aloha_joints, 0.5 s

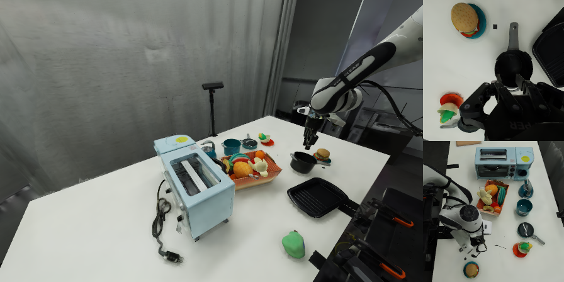R joints -31 30 5 -119 -4 147 -60, 521 -249 144, -3 2 -100, -60 80 3, 40. Camera 284 561 587, 70 -50 -51, -59 -81 -2
[-0.541, 0.517, 0.093, -2.073, -0.061, 2.564, -1.051, 0.46]

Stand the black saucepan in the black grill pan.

[-0.581, 0.614, 0.113, -1.916, -0.030, 2.469, -1.116, 0.55]
